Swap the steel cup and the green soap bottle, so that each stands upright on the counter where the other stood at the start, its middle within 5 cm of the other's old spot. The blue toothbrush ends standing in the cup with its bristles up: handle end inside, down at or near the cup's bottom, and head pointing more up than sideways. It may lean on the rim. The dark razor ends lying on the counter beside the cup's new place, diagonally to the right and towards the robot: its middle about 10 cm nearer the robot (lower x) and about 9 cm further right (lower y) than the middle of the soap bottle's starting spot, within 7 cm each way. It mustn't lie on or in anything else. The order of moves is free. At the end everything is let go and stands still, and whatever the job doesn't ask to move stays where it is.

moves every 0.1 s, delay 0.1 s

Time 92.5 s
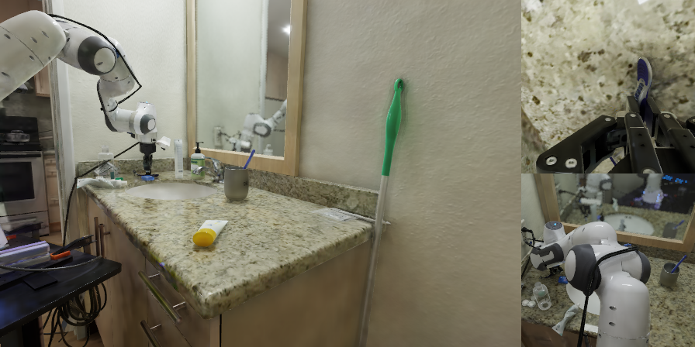C509 R364554578491597521524523406012e366440457

hold
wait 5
R500500500500500500493
R500500500500500500493
R499500500500500500493
hold
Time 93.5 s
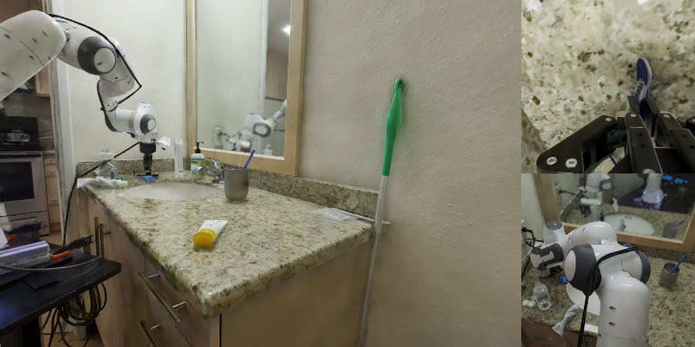C509 R363553579491597521524523406012e366440457

hold
hold
hold
hold
hold
R500500500500500500488
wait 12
R501496500
R502491499
R502487499
R502484498
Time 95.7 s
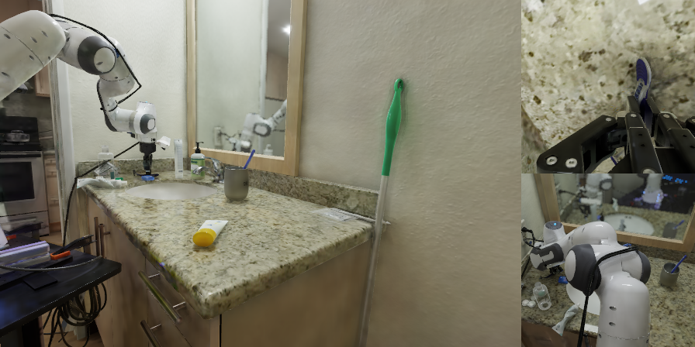C509 R364552579491597522524523406012e366439457

R502483496
R501483495
R500488495
R499492496
R498496497
